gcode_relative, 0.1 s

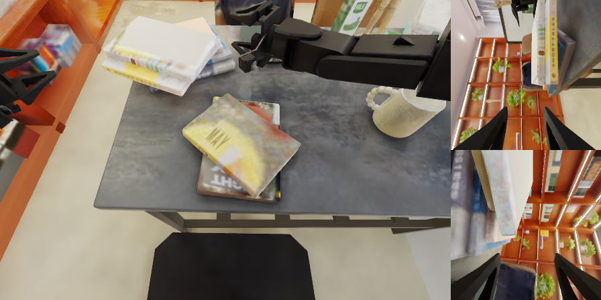R 678 7 111, 57 81 -12, 7 10 99, 64. L 532 379 128, 63 -78 -5, -3 4 -100, 42. Base. Camera 216 26 387, 47 0 -88, 1 -100 0

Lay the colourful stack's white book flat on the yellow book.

T1 G91 G1 X0.2 Y0.4 Z-0.8 A0.0 B0.0 C0.0 S65.4
T2 G91 G1 X0.0 Y0.0 Z0.0 A0.0 B0.0 C0.0 S42.3
